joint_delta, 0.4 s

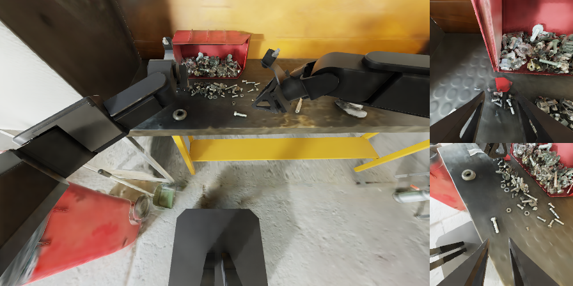R joints -76 51 90 -113 -77 -2 42, 535 -107 76, 33 57 -75, 87 -49 1, 33. L joints 51 -27 -60 92 42 55 -58, 698 171 36, 75 5 -66, 5 -100 -1, 54. Torso joints 14. Base. Camera 219 23 371, 50 0 -87, 1 -100 0

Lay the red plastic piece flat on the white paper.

R500502497496499498500501 L502502500498501499501500 B500500500
